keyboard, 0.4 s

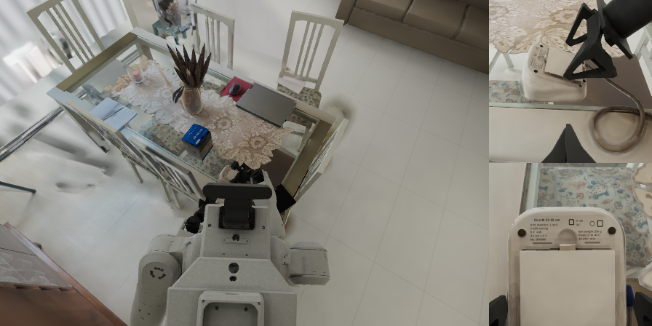R -26 1314 637, -61 70 37, 51 -1 86, 89. L -120 1241 475, 45 38 81, 88 0 -48, 0. Camera 1387, 2 88 48, 100 -2 0

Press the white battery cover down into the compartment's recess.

R> a1 r4 w2
